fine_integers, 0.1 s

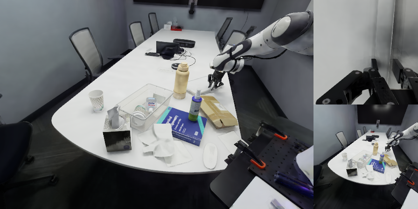R 655 -431 34, 22 -3 -98, -97 11 -22, 29. Camera 131 572 597, 62 -53 -58, -63 -78 4
65518,-43143,3405,-19941,22254,-2515,2945

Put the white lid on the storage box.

65083,-43024,4965,-19881,22318,-2432,0
